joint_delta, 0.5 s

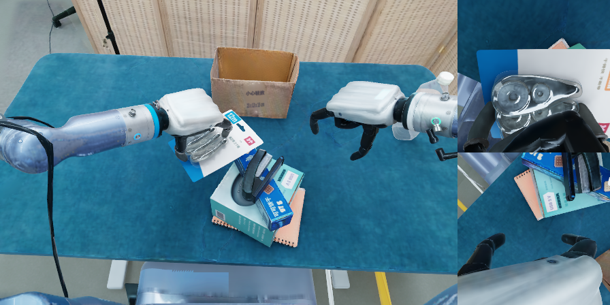R joints 10 -46 70 -113 -26 -20 -64, 347 -187 238, -13 12 -98, 66 75 0, 74, tips 10 83 128, 3 143 142, -8 83 87, -26 81 81, -40 82 67. L joints -61 -50 -17 -126 50 36 46, 347 67 204, -20 -21 -96, 60 -80 5, 82, tips 19 85 124, 32 154 135, 33 87 88, 41 86 64, 54 83 51. Camera 0 0 697, 56 2 -83, 6 -100 1

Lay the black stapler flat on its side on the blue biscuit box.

R408510617631543319469506t500500500i500500500 L257448539491272554630456t500500500i500500500m500500500
